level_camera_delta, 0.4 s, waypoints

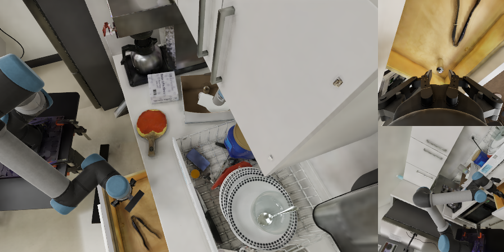R -285 1123 225, -14 98 11, -59 0 -81, 47. Camera 1076, 0 89 46, 100 0 0

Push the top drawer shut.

R476455494502464482501
